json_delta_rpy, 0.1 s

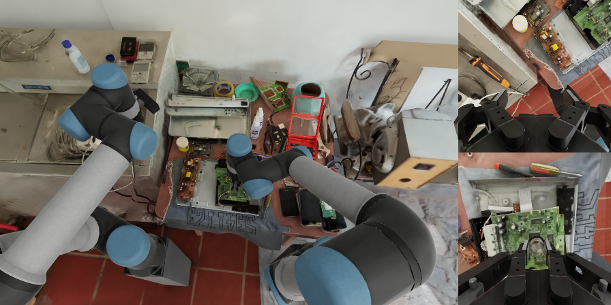R 272 -17 108, 0 0 -100, -99 12 0, 22. L 321 306 317, -1 0 -100, -67 -74 1, 85. Camera -135 -11 1067, 49 3 -87, 5 -100 0

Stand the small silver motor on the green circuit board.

{"right": {"grip": 0.00}}
